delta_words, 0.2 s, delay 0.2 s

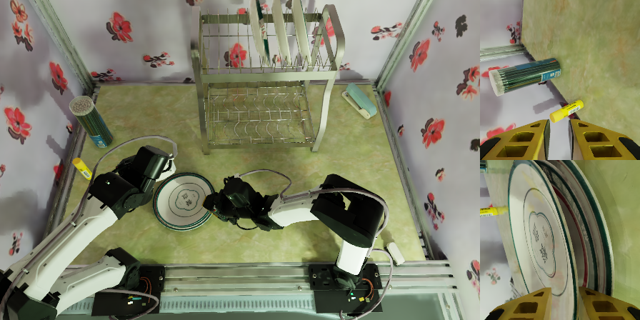R -92 903 371, -76 59 27, 56 81 -18, 16. L -279 740 417, -35 62 70, 27 78 -56, 16. Camera 951, 1 86 51, 100 -1 0

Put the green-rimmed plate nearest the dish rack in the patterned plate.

R right 15 near 5 tipright 1 close 1 L right 0 tipaway 0 open 1
